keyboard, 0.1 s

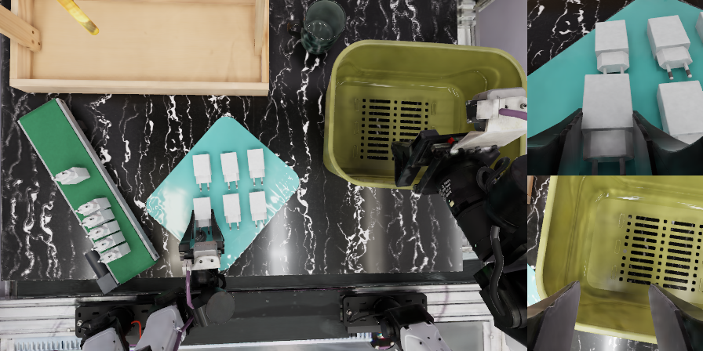R 253 459 55, -8 62 78, 99 0 10, 57. L -111 699 -80, -7 14 99, 99 8 6, 36. Camera 741, 4 100 1, 100 -4 0

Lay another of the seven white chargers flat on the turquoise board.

R> x1 L> f3 x11
